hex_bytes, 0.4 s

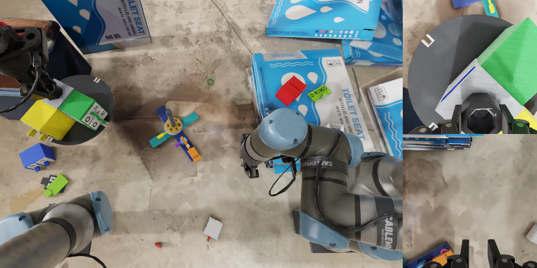R 148 654 135, -1 100 0, 10 0 -100, 23. L -425 511 310, 2 100 -1, 29 -1 -96, 43. Camera 945, 1 94 33, 100 -1 0

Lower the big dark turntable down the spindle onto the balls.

800800800800800800BDCBCE7478C97F97E9F20F56
